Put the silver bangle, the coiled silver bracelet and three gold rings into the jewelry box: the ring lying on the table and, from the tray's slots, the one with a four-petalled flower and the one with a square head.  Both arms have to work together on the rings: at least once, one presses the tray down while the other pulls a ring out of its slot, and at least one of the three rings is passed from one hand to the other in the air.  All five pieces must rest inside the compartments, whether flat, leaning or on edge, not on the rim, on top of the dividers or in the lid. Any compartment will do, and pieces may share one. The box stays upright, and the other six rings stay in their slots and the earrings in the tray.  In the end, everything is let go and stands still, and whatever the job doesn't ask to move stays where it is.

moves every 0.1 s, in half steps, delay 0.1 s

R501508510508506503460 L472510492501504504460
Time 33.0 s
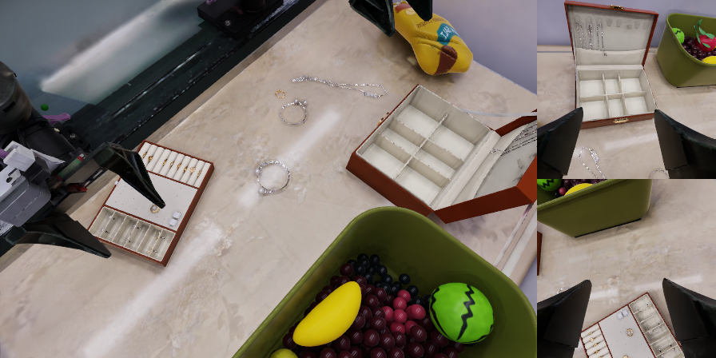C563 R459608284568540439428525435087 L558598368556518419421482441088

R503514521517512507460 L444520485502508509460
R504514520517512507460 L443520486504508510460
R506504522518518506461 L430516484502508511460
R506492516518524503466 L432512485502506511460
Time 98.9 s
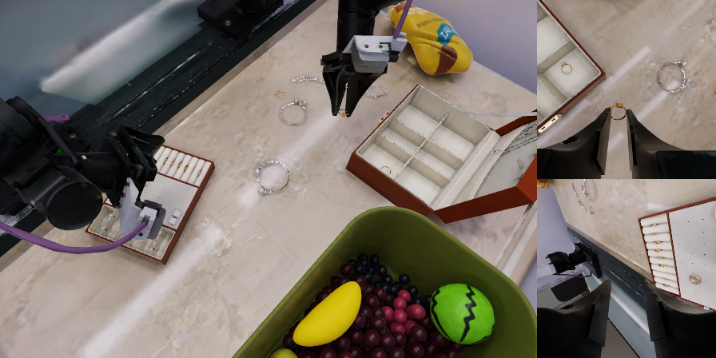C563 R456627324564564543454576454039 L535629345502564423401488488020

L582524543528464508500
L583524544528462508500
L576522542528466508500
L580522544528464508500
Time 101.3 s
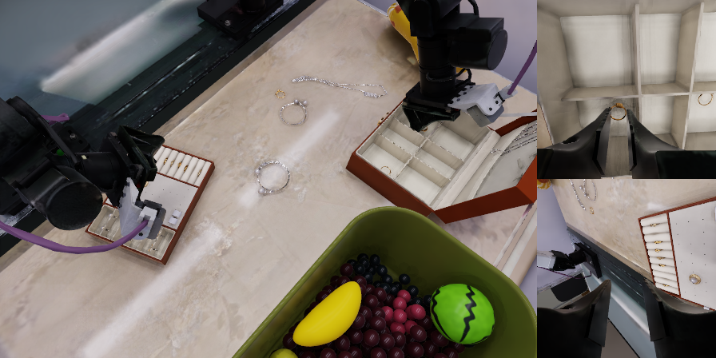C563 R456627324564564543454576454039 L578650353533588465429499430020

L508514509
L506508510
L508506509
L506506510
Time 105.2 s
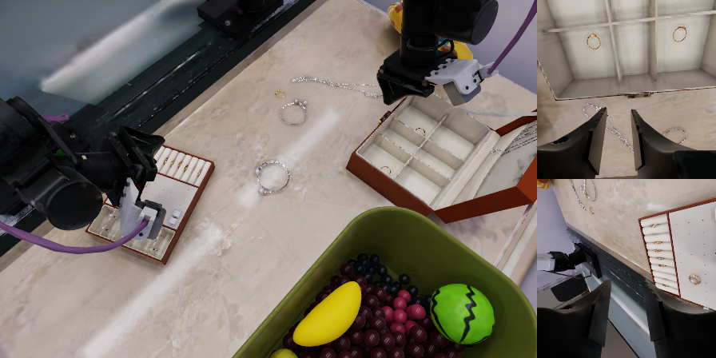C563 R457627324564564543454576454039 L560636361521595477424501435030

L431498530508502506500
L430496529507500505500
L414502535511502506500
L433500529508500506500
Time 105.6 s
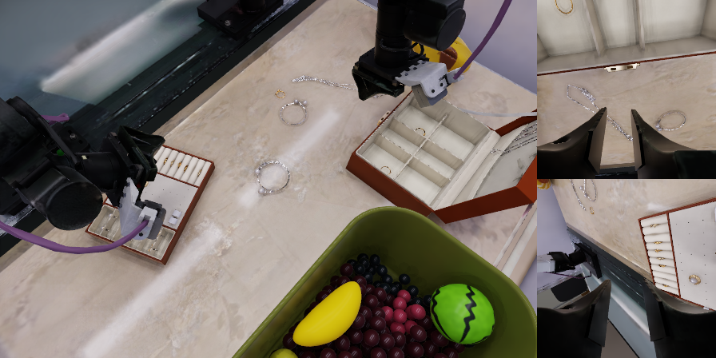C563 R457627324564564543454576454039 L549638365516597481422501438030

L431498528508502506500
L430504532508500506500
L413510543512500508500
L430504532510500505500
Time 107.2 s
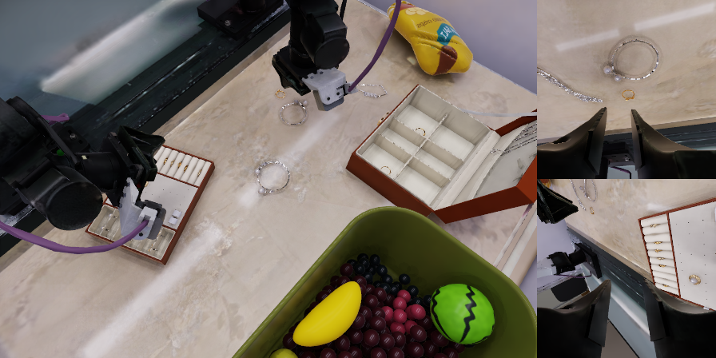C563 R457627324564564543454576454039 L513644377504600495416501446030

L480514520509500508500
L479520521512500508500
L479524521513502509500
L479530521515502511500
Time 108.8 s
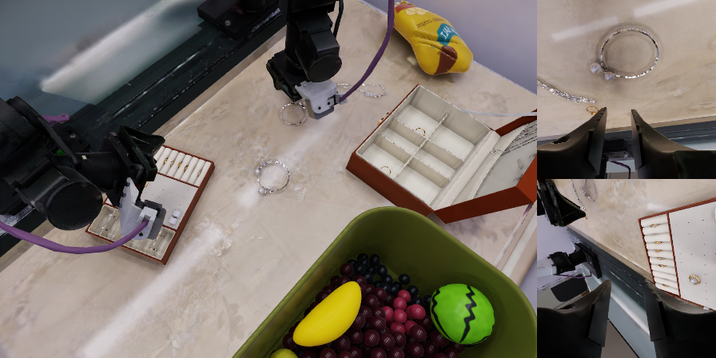C563 R457627324564564543454576454039 L509649379499600502415500448030

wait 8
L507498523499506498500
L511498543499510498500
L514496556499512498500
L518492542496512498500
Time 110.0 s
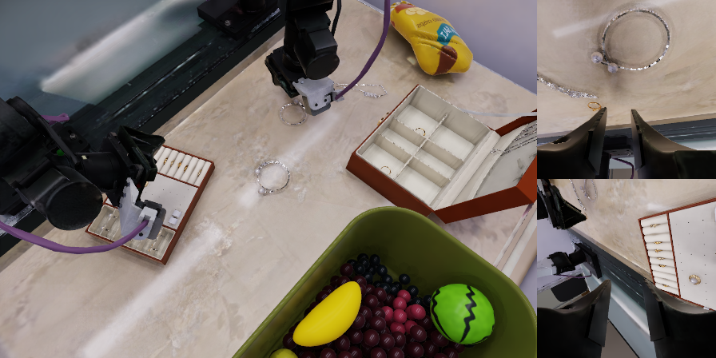C563 R457627324564564543454576454039 L509649384498600505414500449030

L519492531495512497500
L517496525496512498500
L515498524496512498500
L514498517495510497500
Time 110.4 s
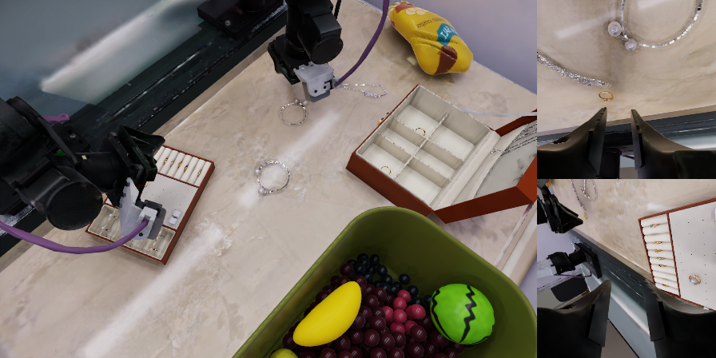C563 R457627324564564543454576454039 L510648391497600505412500453030

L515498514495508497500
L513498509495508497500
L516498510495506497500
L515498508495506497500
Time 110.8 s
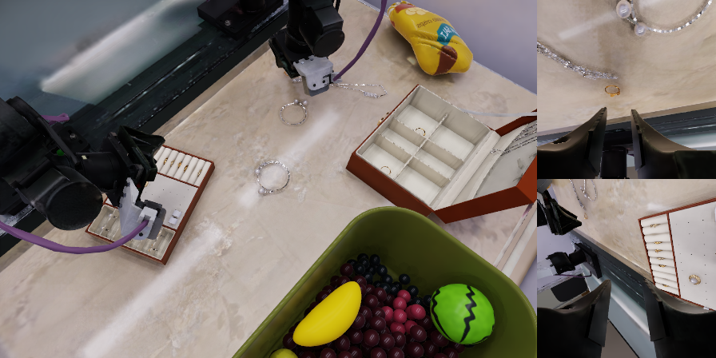C563 R457627324564564543454576454039 L510648394497600505411500455030

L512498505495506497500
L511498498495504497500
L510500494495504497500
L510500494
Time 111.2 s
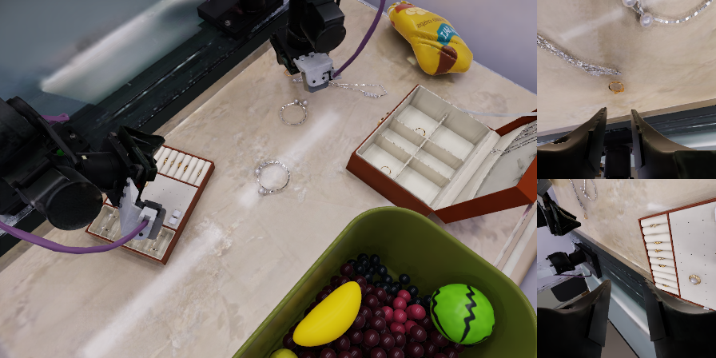C563 R457627324564564543454576454039 L511648396497600504410500457030

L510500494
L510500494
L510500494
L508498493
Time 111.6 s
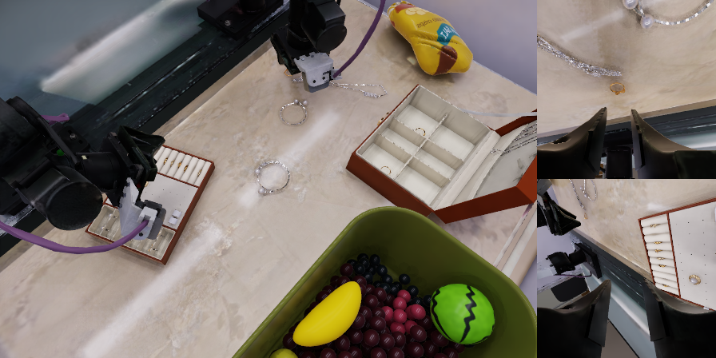C563 R457627324564564543454576454039 L512648396498600503409500458030

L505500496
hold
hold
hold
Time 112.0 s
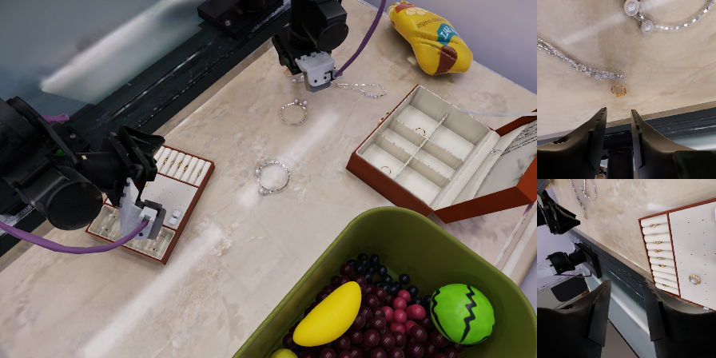C563 R457627324564564543454576454039 L512648395499600502409500458030

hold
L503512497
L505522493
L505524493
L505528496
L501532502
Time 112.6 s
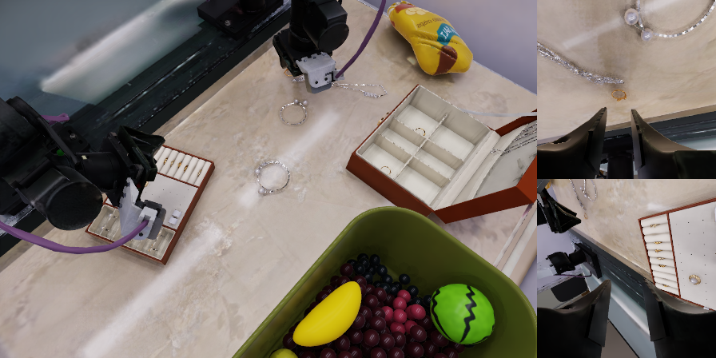C563 R457627324564564543454576454039 L513649394499600500409500458030

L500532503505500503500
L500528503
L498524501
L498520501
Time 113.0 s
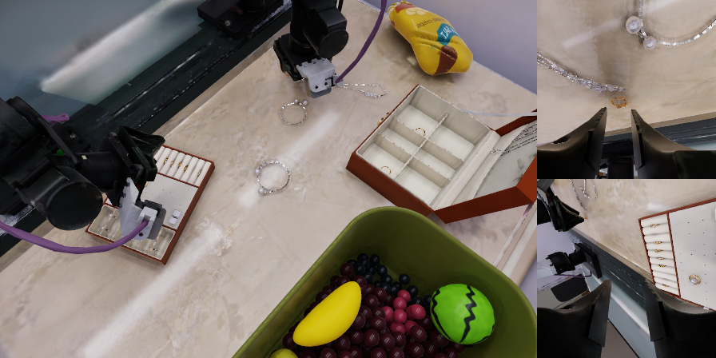C563 R457627324564564543454576454039 L513652394499600500409500458030

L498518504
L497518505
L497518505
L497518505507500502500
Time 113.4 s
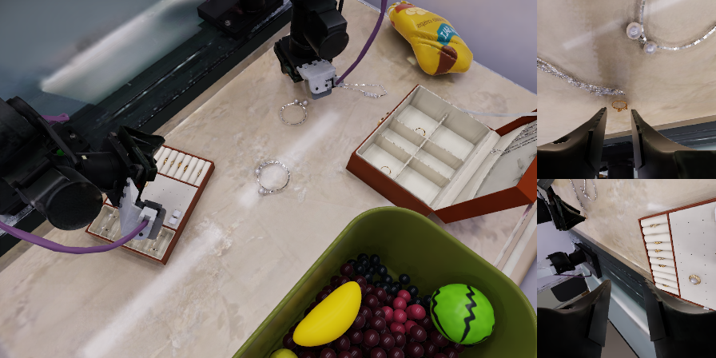C563 R457627324564564543454576454039 L513653393500600500409500458030

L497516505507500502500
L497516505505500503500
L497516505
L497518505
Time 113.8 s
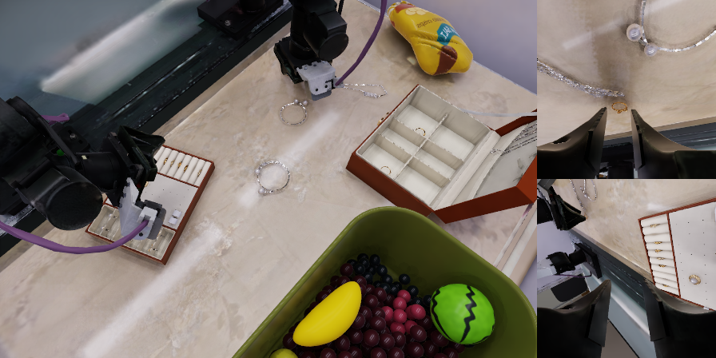C563 R457627324564564543454576454039 L513653393499600500409500458030

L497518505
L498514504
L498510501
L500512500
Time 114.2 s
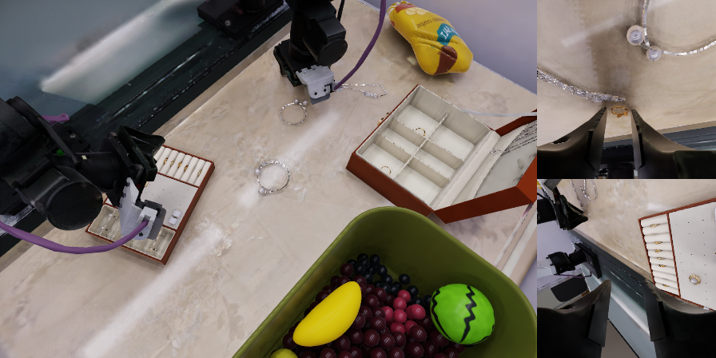C563 R457627324564564543454576454039 L513655394499600502409499458030

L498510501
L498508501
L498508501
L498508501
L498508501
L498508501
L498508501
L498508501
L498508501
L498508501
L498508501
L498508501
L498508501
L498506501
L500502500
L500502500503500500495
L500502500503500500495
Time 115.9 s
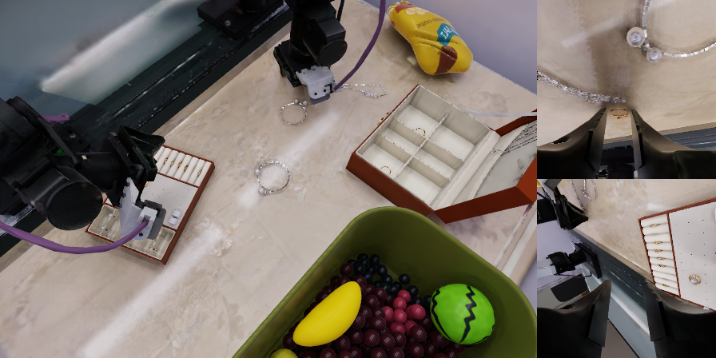C563 R457627324564564543454576454039 L513656394499600502409499458030

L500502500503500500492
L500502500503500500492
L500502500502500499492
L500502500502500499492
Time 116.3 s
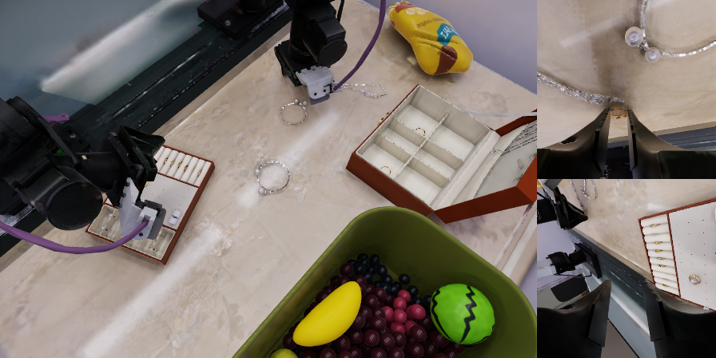C563 R457627324564564543454576454039 L513656394498600502409499458021

L500502500502500499492
L500502500502500499495
L500502500502500499495
L503490497502500499506
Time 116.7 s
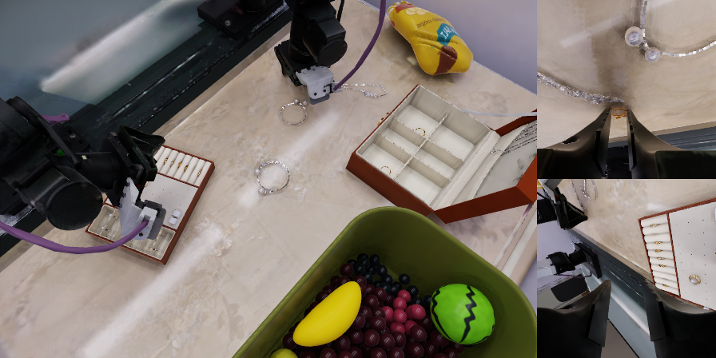C563 R457627324564564543454576454039 L513656394498600502409499458019

L505480496
L508468493
L508458491
L506462489
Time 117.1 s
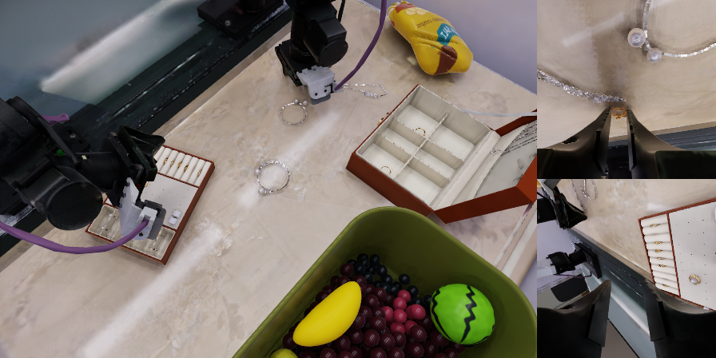C563 R457627324564564543454576454039 L514655394499600502409500458020

L502470493
L500478497
L502478496
L502480493
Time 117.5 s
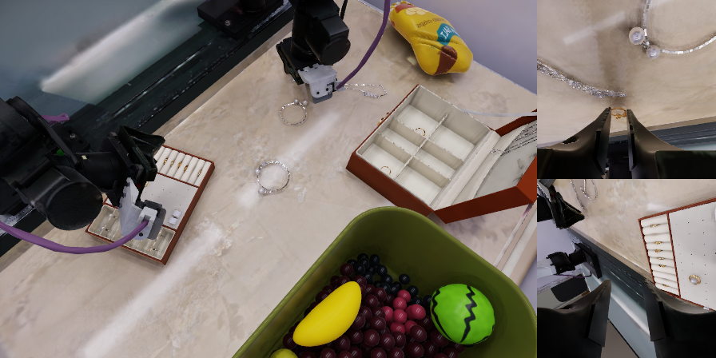C563 R457627324564564543454576454039 L514653394499600504409500458020

L503480492
L502482490
L502484493
L502488496
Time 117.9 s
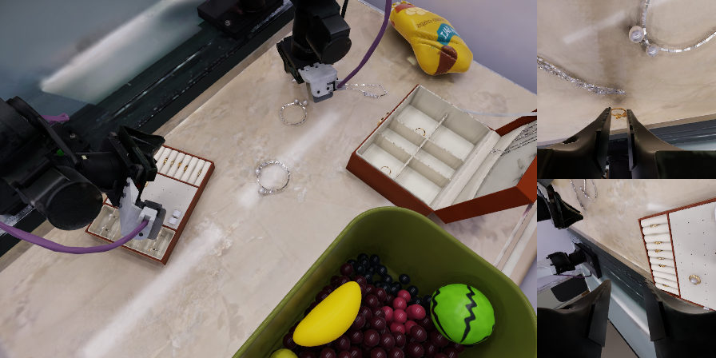C563 R457627324564564543454576454039 L514652393499600503409500458020

L500494497
hold
hold
hold
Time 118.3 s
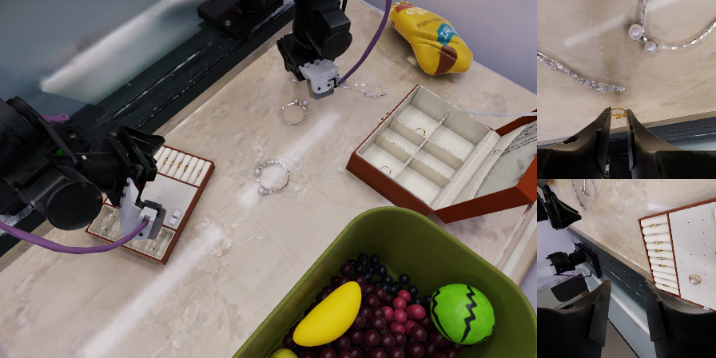C563 R457627324564564543454576454039 L514650393499600502409500458020

L510478494495494497500
L521454487489488494500
L544444475489488494500
L563446466489488494500
L572460464495492497500
L572476470502496499500
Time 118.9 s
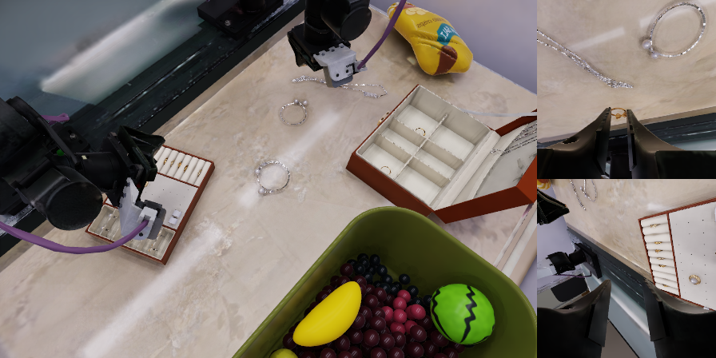C563 R457627324564564543454576454039 L522641388504600494412501453020

L567486474507498502500
L566488472505500503500
L569484470504500502500
L570482468503498500500
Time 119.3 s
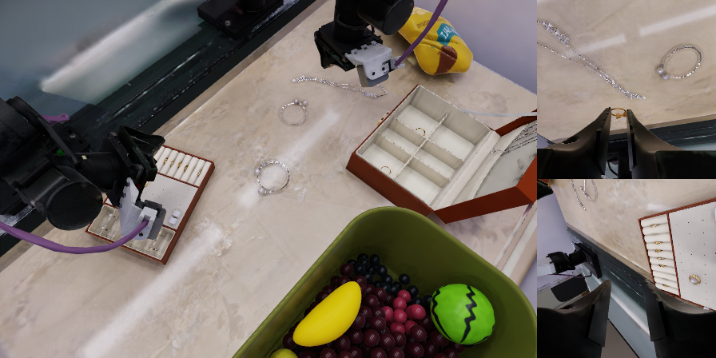C563 R457627324564564543454576454039 L534636381506600492414501450020

L570484468501498502500
L570486468497494500500
L570486468493488495500
L569486467489484494500
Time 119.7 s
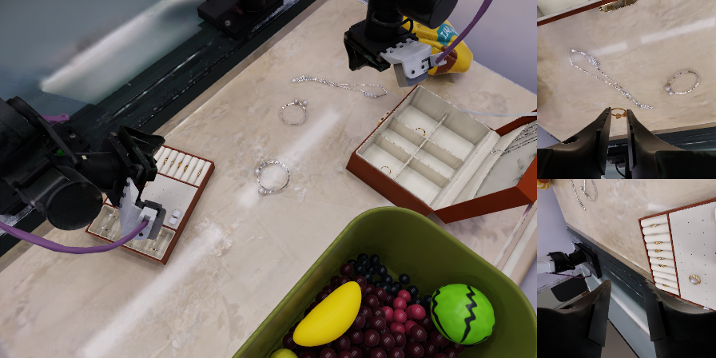C563 R457627324564564543454576454039 L546630375509599489415502447020

L569486461485482492500
L574486457484480490500
L577488455482478492500
L582494451481476490500
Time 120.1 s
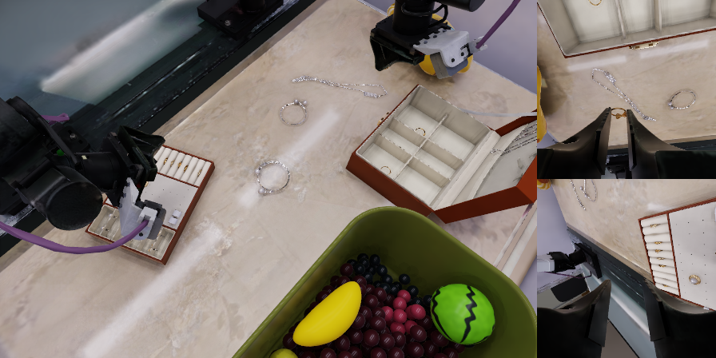C563 R457627324564564543454576454039 L557625370516597483419503441020

L585498445477474488500
L577502449477474488500
L566536451482480492500
L557566453486486493500
